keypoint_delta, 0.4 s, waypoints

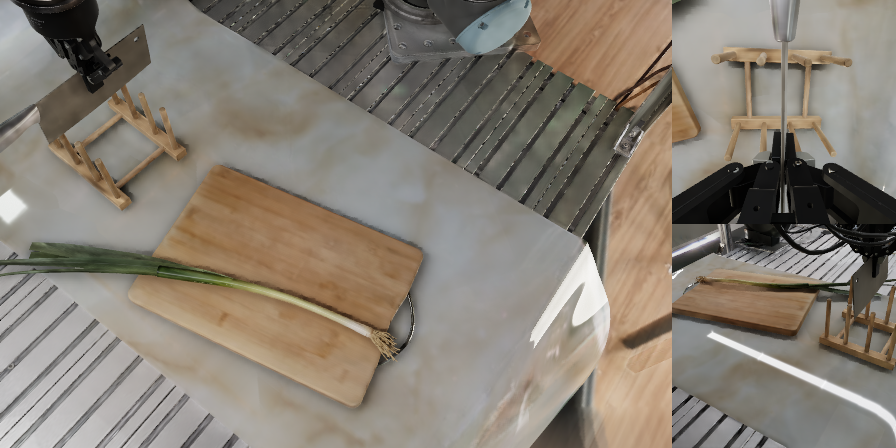R -289 581 508, -8 99 7, -79 -11 60, 3. Camera 743, 4 88 47, 100 -4 0

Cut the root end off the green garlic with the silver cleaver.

R569453445512499490518504485
